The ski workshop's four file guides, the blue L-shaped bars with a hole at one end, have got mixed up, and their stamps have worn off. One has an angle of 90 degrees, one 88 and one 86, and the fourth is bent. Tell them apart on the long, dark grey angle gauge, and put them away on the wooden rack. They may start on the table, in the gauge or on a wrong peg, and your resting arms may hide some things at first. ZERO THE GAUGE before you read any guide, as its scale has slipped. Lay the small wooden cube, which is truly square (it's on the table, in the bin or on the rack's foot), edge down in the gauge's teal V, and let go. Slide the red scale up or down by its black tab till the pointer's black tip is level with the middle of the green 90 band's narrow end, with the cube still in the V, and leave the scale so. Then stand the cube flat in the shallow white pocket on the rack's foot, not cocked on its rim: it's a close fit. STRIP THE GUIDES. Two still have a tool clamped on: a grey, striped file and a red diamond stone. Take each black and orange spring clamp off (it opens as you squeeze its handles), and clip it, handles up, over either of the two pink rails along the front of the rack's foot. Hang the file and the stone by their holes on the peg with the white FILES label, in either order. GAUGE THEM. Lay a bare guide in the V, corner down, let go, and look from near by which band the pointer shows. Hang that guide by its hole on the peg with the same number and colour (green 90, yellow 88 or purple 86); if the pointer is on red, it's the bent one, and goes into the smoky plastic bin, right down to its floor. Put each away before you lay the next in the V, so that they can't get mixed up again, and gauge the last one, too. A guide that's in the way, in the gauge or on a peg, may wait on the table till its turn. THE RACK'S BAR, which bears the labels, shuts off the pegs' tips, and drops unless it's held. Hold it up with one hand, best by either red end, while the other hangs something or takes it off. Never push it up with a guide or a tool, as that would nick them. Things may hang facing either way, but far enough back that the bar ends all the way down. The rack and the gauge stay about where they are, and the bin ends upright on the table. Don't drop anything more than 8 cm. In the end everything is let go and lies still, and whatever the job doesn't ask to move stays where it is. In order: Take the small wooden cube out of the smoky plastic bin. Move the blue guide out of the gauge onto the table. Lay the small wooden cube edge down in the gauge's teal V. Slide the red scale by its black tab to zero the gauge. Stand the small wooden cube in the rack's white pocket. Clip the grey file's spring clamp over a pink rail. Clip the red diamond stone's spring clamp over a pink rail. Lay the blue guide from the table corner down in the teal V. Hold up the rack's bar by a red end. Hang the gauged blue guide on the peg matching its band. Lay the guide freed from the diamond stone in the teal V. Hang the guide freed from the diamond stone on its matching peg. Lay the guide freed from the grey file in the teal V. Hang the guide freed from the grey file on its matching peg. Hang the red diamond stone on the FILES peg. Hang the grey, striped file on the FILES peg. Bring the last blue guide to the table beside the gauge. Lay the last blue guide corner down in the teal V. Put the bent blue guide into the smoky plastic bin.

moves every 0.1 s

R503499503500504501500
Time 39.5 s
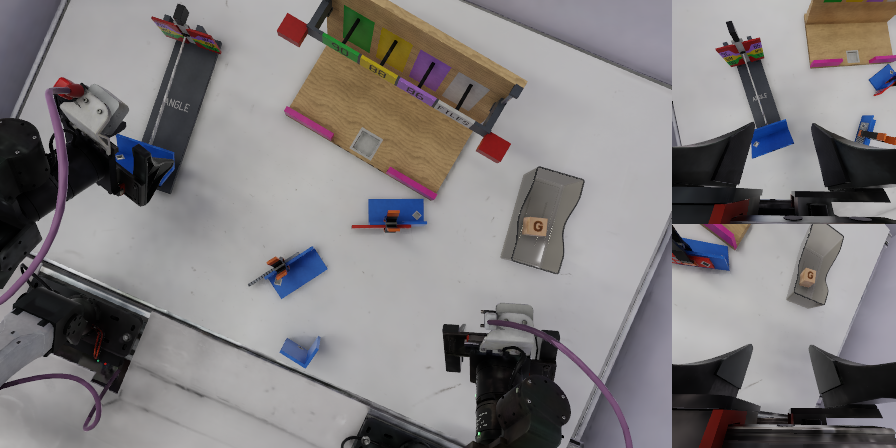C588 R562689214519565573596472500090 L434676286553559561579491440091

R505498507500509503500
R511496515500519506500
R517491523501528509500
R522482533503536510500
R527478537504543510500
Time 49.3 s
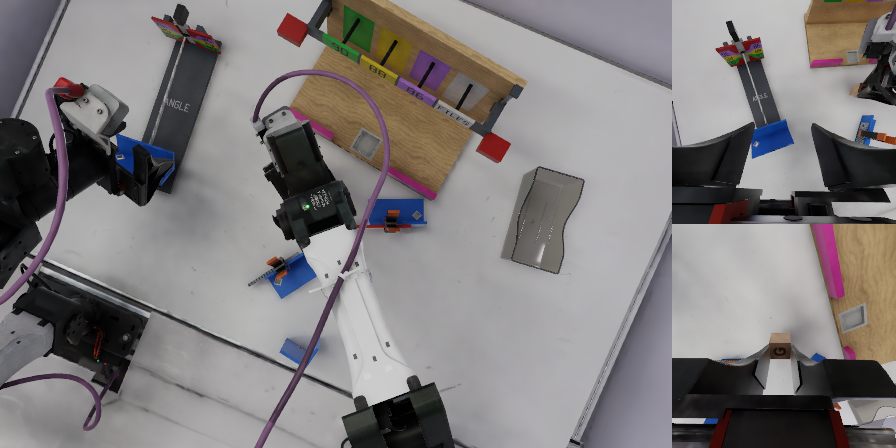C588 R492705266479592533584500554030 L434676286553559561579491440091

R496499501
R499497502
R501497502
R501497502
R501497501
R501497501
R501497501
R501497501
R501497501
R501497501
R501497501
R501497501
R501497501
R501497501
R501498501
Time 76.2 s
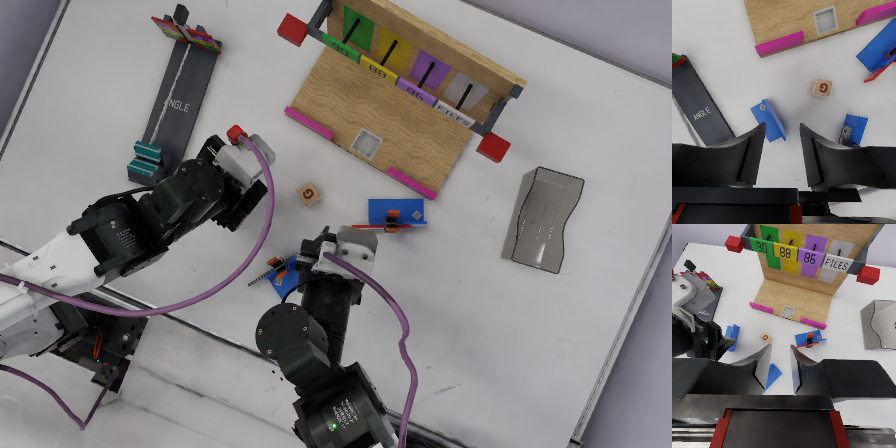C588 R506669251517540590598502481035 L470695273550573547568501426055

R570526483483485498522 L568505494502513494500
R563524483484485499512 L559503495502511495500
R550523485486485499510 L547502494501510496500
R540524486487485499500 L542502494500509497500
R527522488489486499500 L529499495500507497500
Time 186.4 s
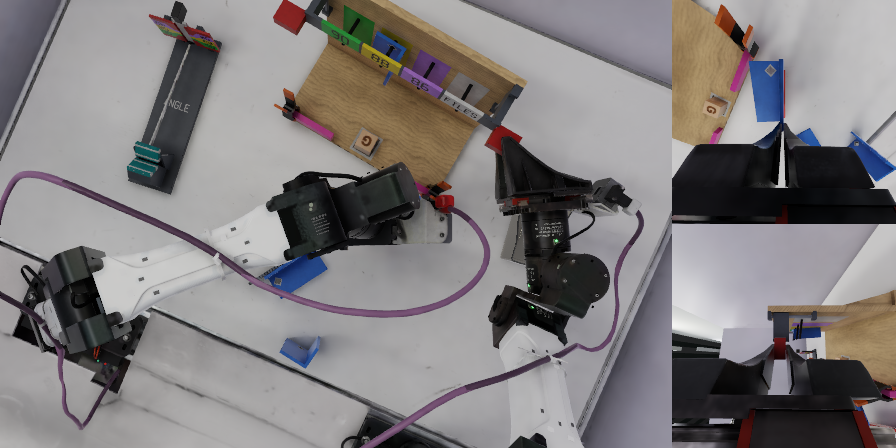C588 R556662282497499600500600501017 L515692255546589496501495400005

L462498506502503504496
L457503509505504504496
L447504513510505502496
L443500519514506499496
L434497525519507496496
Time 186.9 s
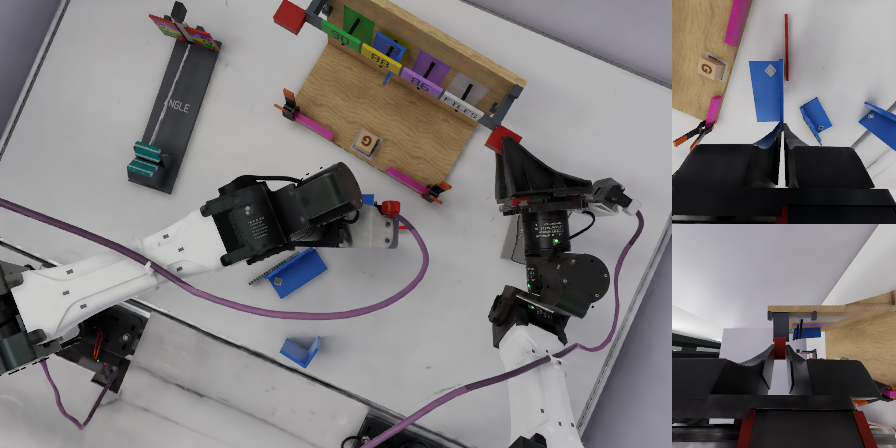C588 R556662282497499600500600501017 L494690257542591501498502400005

L431493530522508495496
L428494532525509494496
L428494533526510495496
L427497532526511497496
L427497531525512498496
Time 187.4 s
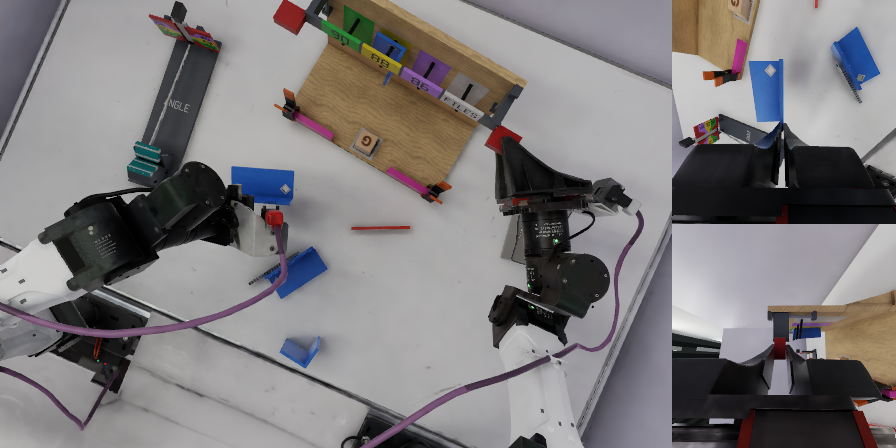C588 R556662282497499600500600501017 L462684265550584522493530405005

L427498530525512499496
L427498528524513500496
L431499525522515500496
L436500521521516500496
L448503516517517501496
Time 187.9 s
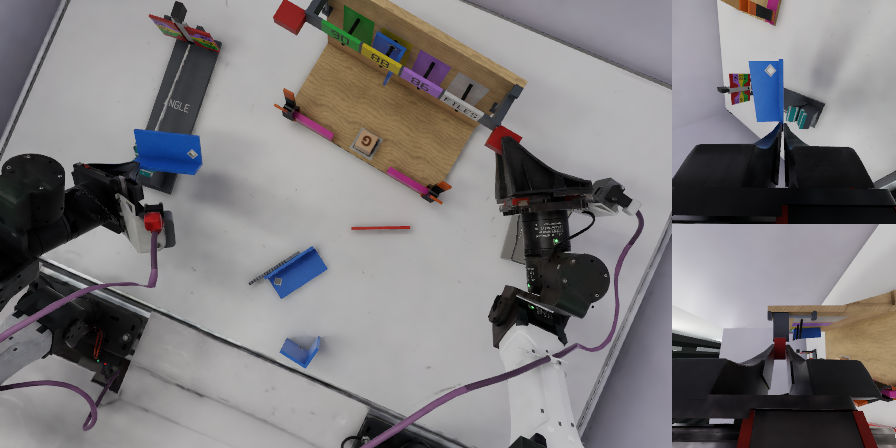C588 R556662282497499600500600501017 L429678277552571547493559419005

L459507510513518502496
L473509506509519502496
L480511503506519500496
L488517500503517499496
L493520499502515498496
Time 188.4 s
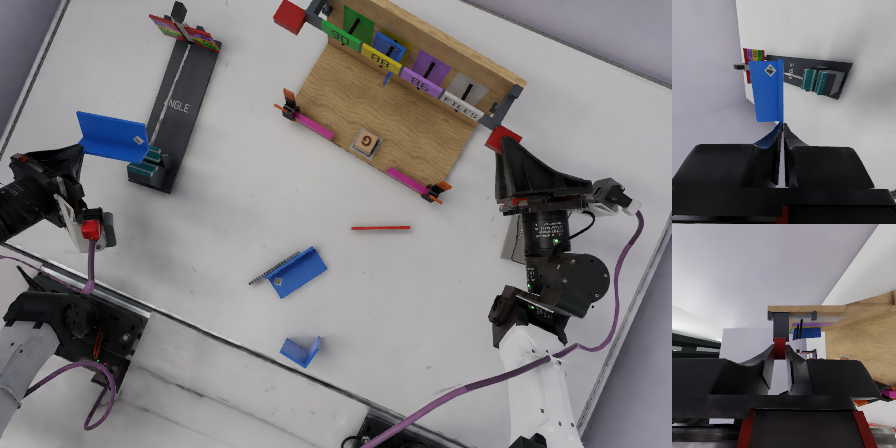C588 R556662282497499600500600501017 L412676281554564555484571432005

L501528497500513497496
L505533497498511497496
L508535498497509496496
L509532501498507496496
L508523503499506496496
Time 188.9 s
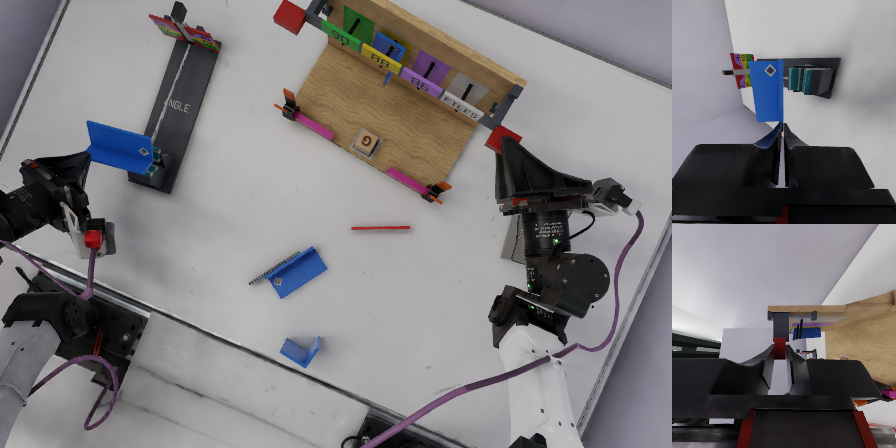C588 R556662282497499600500600501017 L411685279557565551479571433005

L507516503499505496496
L507510503499504496496
L507510502498504496496
L506511500497504496496
L506512500497504496496
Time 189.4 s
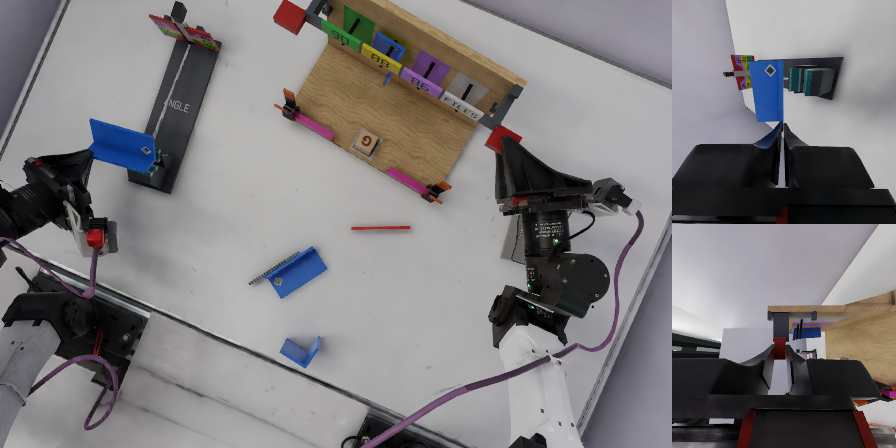C588 R556662282497499600500600501017 L412686280558564550478572434005

L505511499497503496496
L504507499498502497496
L503501499
L502498500
hold
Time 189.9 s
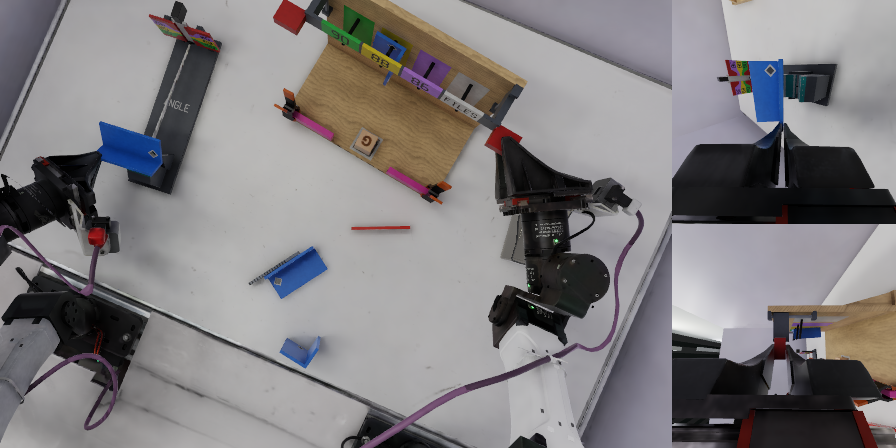C588 R556662282497499600500600501017 L413688280561564547479570432005

hold
hold
hold
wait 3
L499506499
L499512499
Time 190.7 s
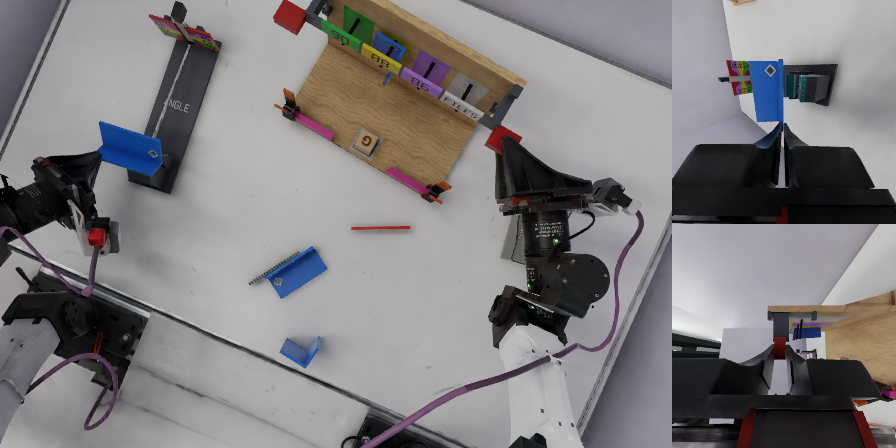C588 R556662282497499600500600501017 L413689280561563547479571432005

L499517500498500500496
L498518502
L498516504
L498515504500501500496
L500509504
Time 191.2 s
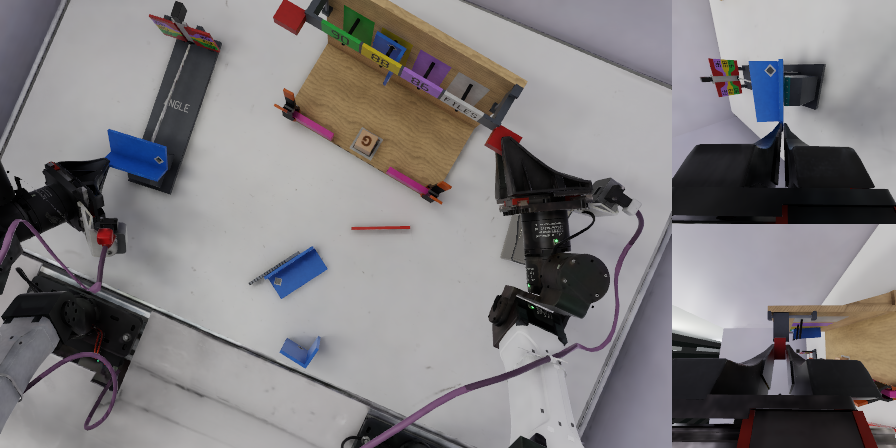C588 R556662282497499600500600501017 L413696279561565545479568430005

L500502504
L500500502
hold
L501500501501501500524
L501500501501501500524
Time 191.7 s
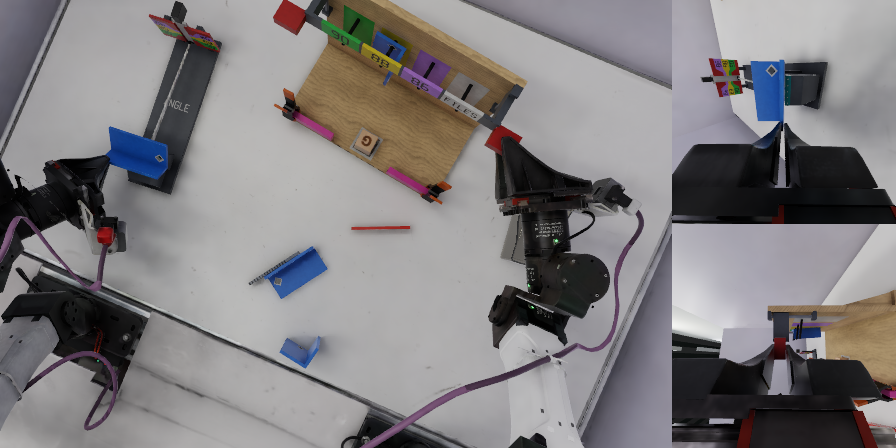C588 R556662282497499600500600501017 L413696280561564545479569431016

L501500501501500500521
L500502499
L500503498
L499503497
L499502498
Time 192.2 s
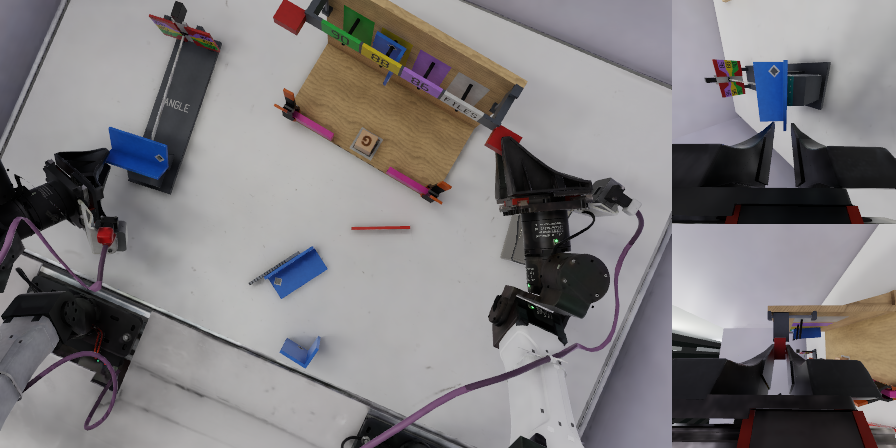C588 R556662282497499600500600501017 L413696281562564546478570432027

L499502498
L499502498
L499502499
L499502499
L499502499
L499502499
L499501499
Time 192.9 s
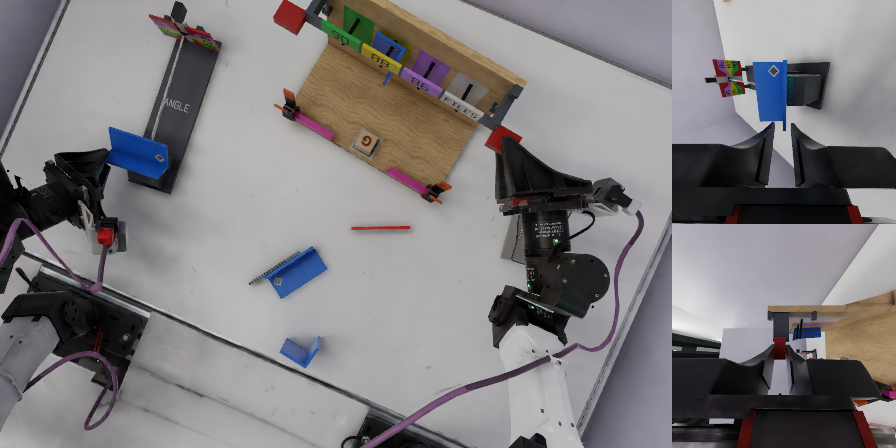C588 R556662282497499600500600501017 L413696280562564546478570432027

L499501499
hold
hold
hold
hold
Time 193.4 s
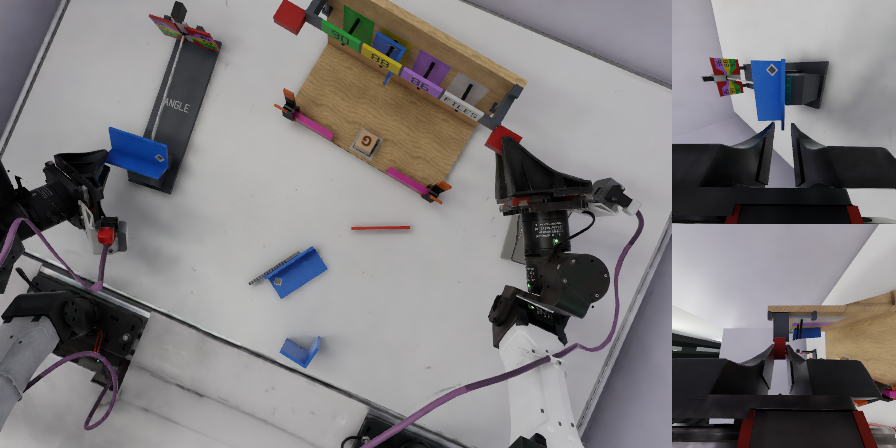C588 R556662282497499600500600501017 L412697280561564546479569431027

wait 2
L501500502501497503500
L501501503502494506500
L501502504504488511500
L498503508506483514500
L494503511508479517500
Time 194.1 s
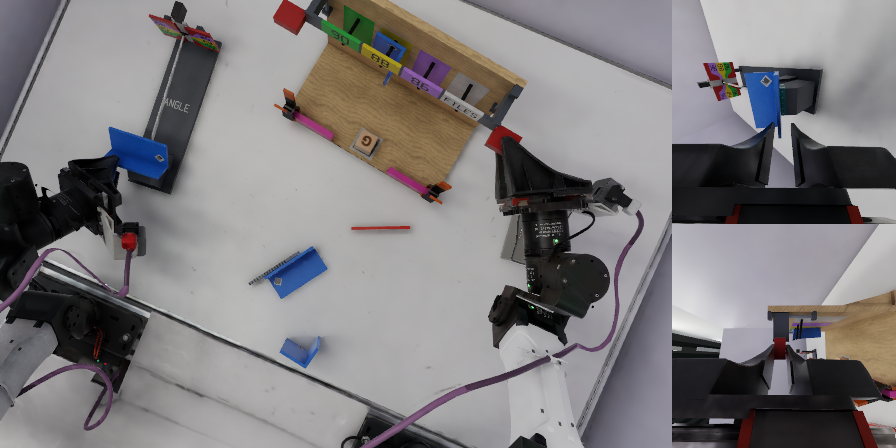C588 R556662282497499600500600501017 L416698278552570549474568431027

L490502515509475518500
L486499517511473518500
L485498518511472517500
L484497517511474514500
L485495516511477511500
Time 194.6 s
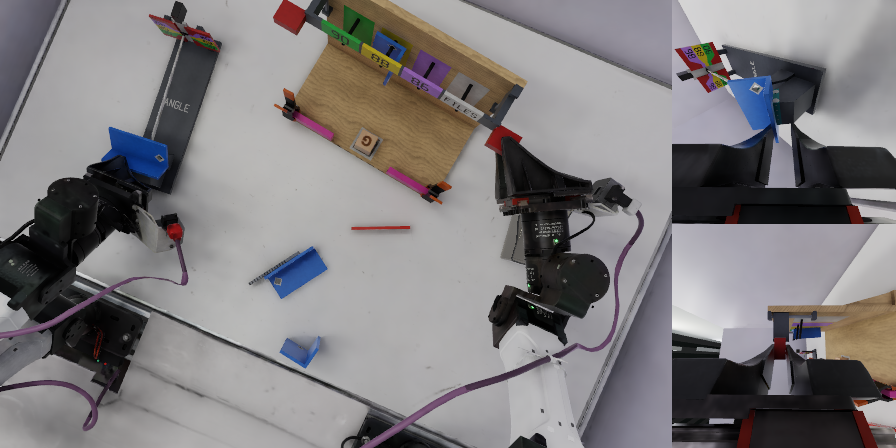C588 R556662282497499600500600501017 L417702279525575561472566430027

L487491515511483506500
L489489513509487503500
L492489511507491501500
L496490510506495500500
L499491509505497499500
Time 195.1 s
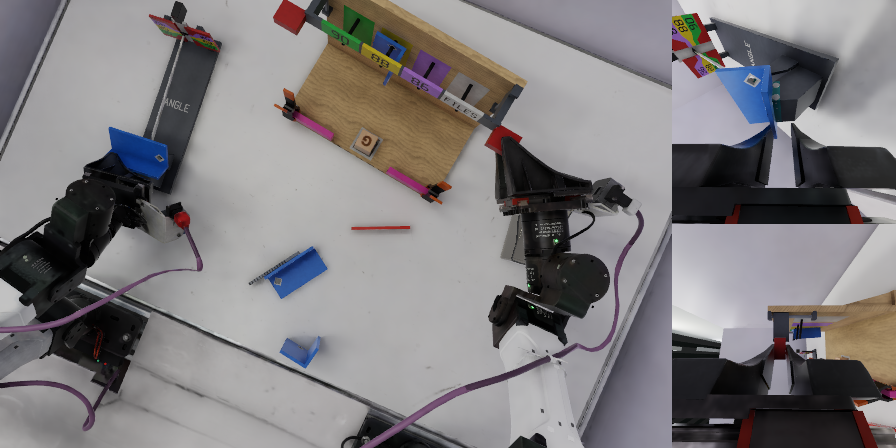C588 R556662282497499600500600501017 L414702281514574566476567430027

L500491509505498499500
L501492508505498499500
L501493506504498499500
L501495504
L501497502
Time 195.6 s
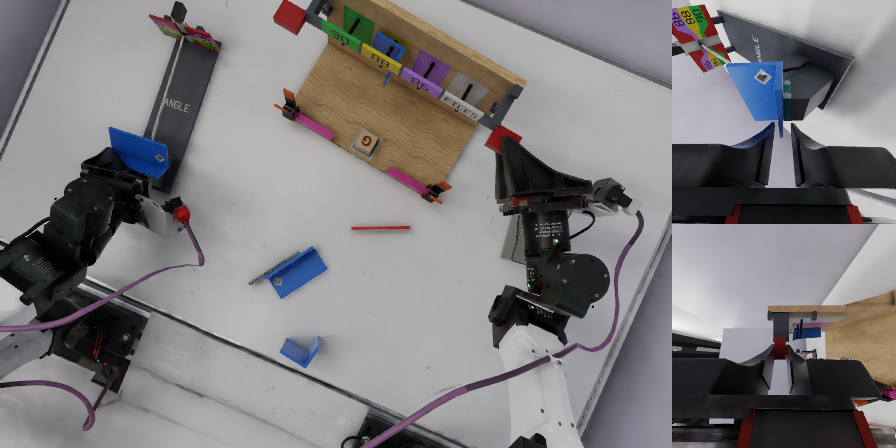C588 R556662282497499600500600501017 L414700283513571569479570432027

L502498501
hold
hold
L501499500500501500473
L501499500500501500473
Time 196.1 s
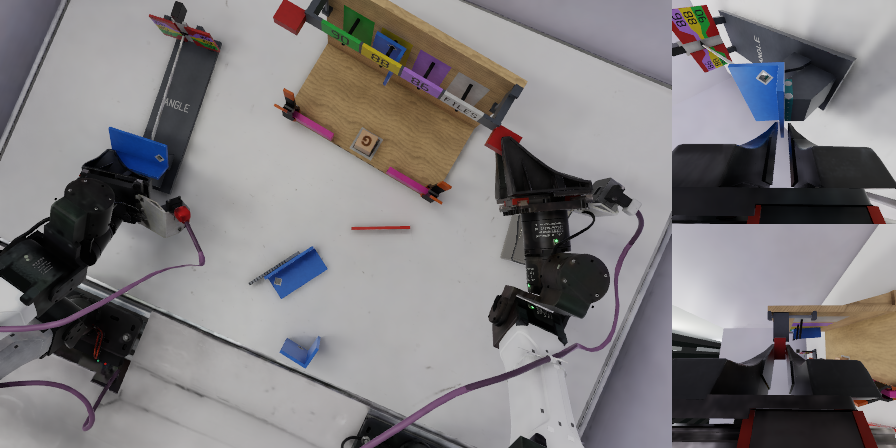C588 R556662282497499600500600501017 L414700283513571569479570432011

L501499500500501500483
hold
hold
hold
hold
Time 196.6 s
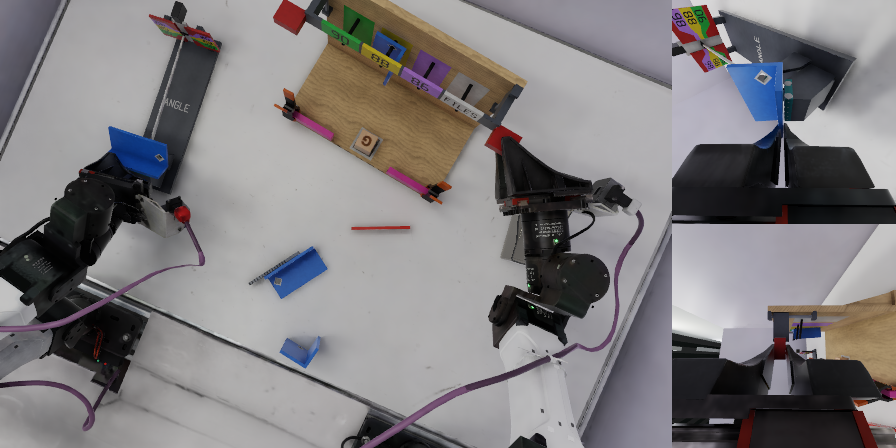C588 R556662282497499600500600501017 L414700283513571569479570432005

hold
hold
hold
hold
hold
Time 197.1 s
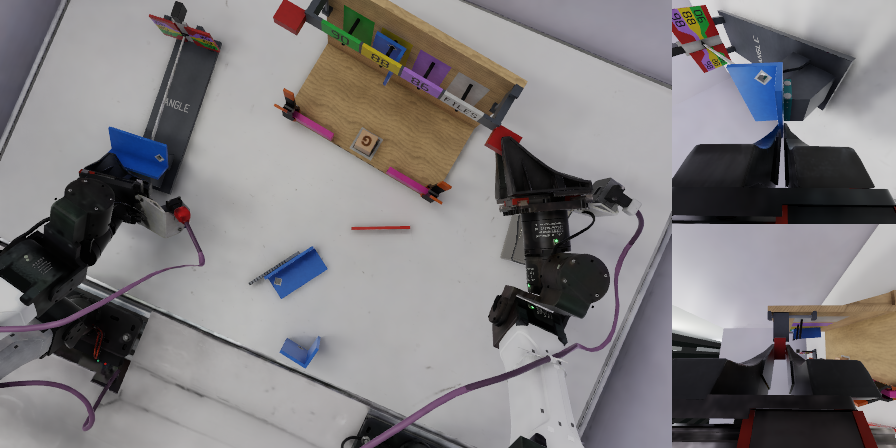C588 R556662282497499600500600501017 L414700283513571569479570432005

hold
hold
hold
hold
hold
L500492501
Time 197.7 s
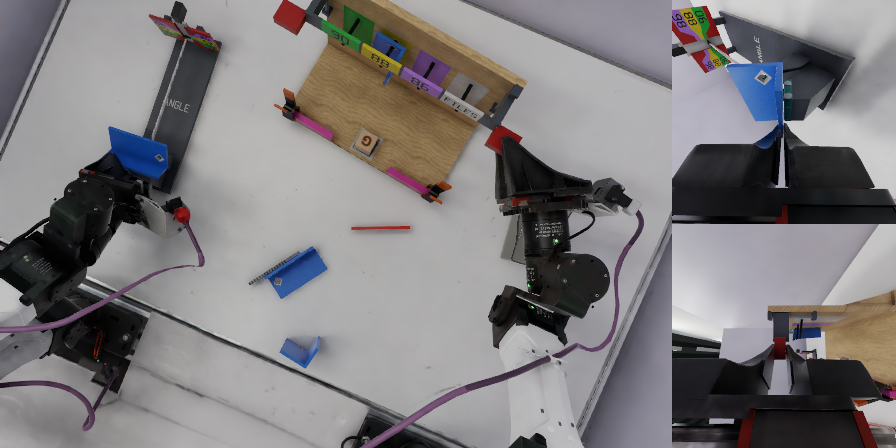C588 R556662282497499600500600501017 L414700283513571569478570432005

L500484501
L502478500500499499496
L503477499499499498496
L508484495498498496496
L512491492496497494496
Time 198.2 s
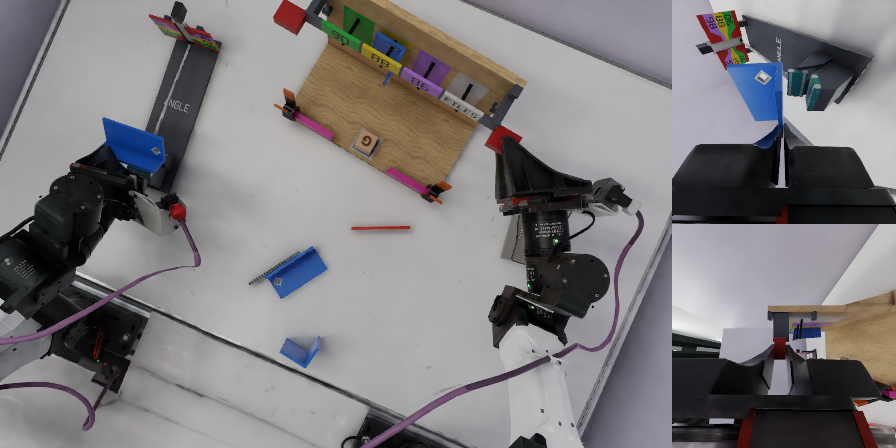C588 R556662282497499600500600501017 L417690284517569571479572434005

L525493489495495488496
L534491489495493483496
L551486488495489474496
L562482486495486467496
L570480486495483462496
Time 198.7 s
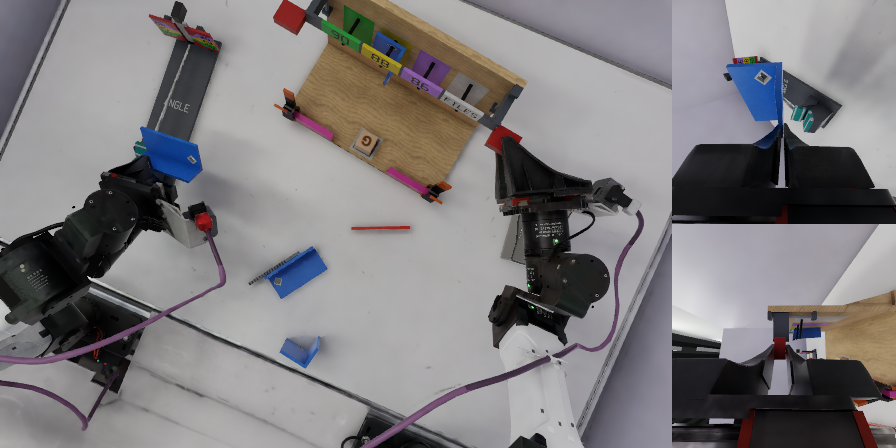C588 R556662282497499600500600501017 L436684278533567566497571430005

L574477487495481459496
L578479493495479457496
L581480499495478455496
L584486506496479454496
L586490511497480454496
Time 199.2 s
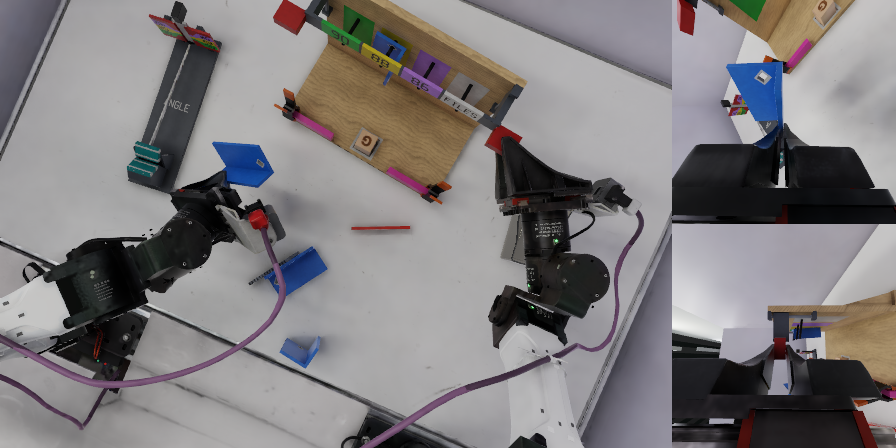C588 R556662282497499600500600501017 L466681273549556567535558426005

L588495517498481455496
L590497521498482455496
L591496524499483454496
L590495525499484454496
L585493523500485455496
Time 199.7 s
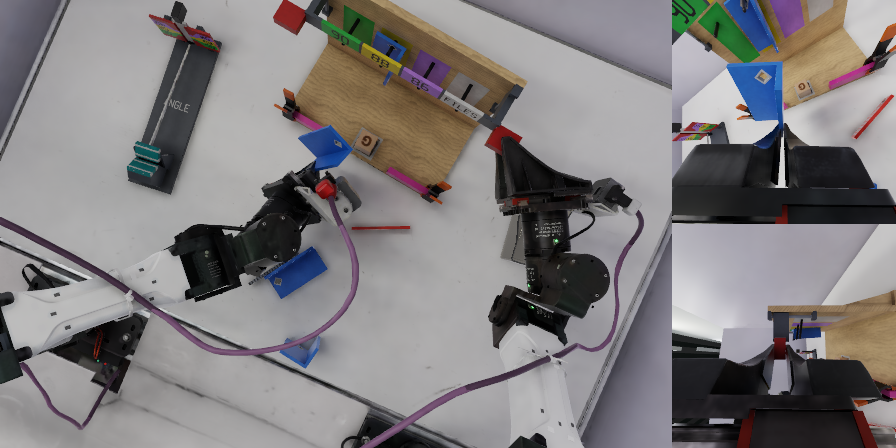C588 R556662282497499600500600501017 L499688279556539573564534431005

L579491521500486457496
L566489517500487461496
L555488515500489466496
L542488515500491472496
L534489517500492477496
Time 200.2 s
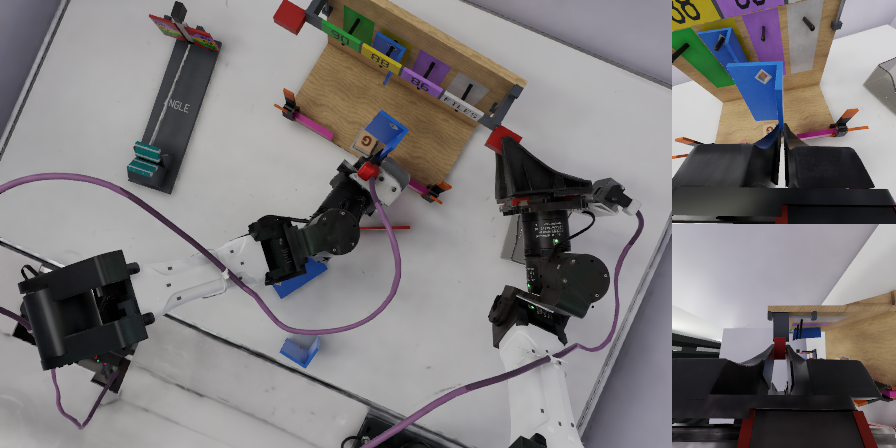C588 R556662282497499600500600501017 L522690284559521578578509438005

L525492520500494484496
L520494523500495488496
L512496522500496492496
L506498520500496494496
L502501517500497495496
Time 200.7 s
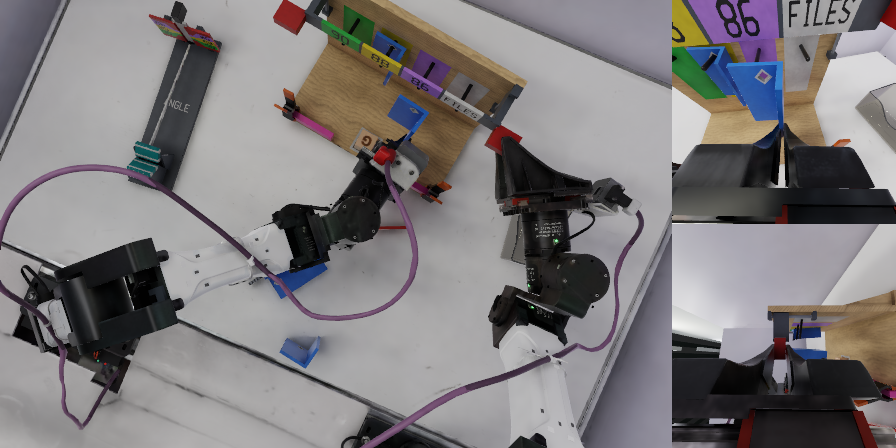C588 R556662282497499600500600501017 L530688290558515580580502441005

L502502514499498496496
L503503512499498496496
L503502512499499497496
L502503510499499497496
L500504507
